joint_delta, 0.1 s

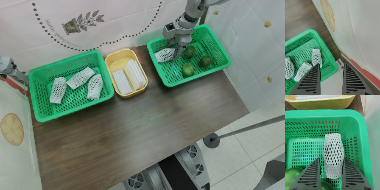R joints 57 -39 -148 -80 57 -15 41, 543 -262 43, 3 18 -98, 99 -14 0, 71. L joints -72 42 138 -73 105 -62 33, 609 408 232, 18 10 -98, 57 80 19, 73. Camera 134 108 827, 32 -16 -93, -44 -90 0

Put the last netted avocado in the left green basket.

R483518513501514486486499 L499501494501502501502501
